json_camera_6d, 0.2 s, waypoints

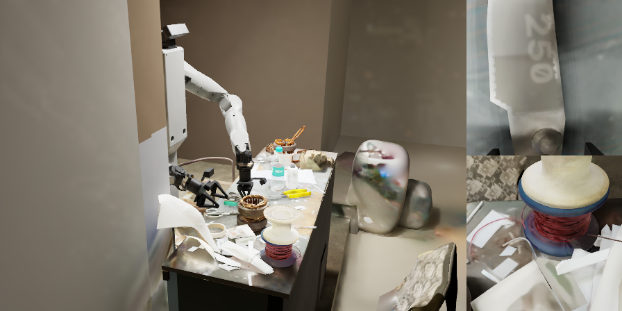R -49 181 1673, 87 46 -18, -36 34 -87, 89. L 63 210 2069, 5 98 20, -24 21 -95, 43. Camera 928, 0 -94 -34
{"right": {"position": [-0.049, 0.181, 1.673], "rotation": [0.335, -0.824, -0.457, -0.361, 0.335, -0.870], "gripper": 0.089}, "left": {"position": [0.063, 0.210, 2.069], "rotation": [0.969, 0.002, -0.247, -0.241, 0.210, -0.947], "gripper": 0.043}}

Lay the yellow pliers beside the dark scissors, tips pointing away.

{"right": {"position": [-0.049, 0.181, 1.673], "rotation": [0.335, -0.824, -0.457, -0.361, 0.335, -0.870], "gripper": 0.089}, "left": {"position": [0.073, 0.171, 2.054], "rotation": [0.869, 0.036, -0.494, -0.492, 0.179, -0.852], "gripper": 0.045}}
